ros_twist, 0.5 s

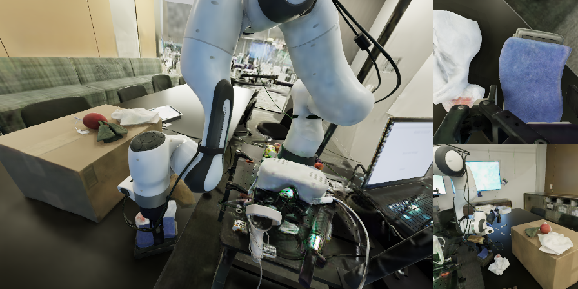R 391 329 102, 0 -1 -100, -67 74 0, 79. Camera 195 564 627, 17 -84 -52, -95 -29 15

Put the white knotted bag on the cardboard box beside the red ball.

twist: {linear: {x: 0.052, y: -0.104, z: 0.142}, angular: {x: 0.14, y: -0.09, z: 0.37}}
gripper: {position: 0.088}
